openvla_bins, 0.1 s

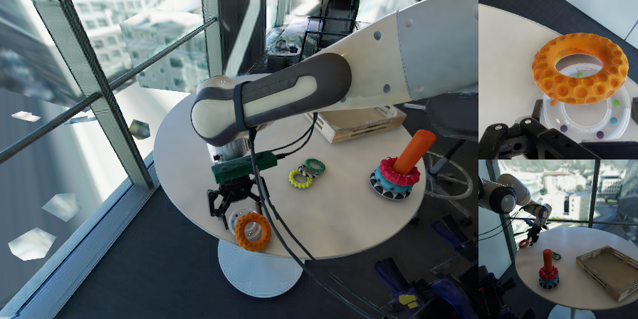R 12 159 580, 21 96 21, -93 26 -24, 88. Camera 537, 0 -69 -72

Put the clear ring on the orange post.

128 128 128 128 128 128 254
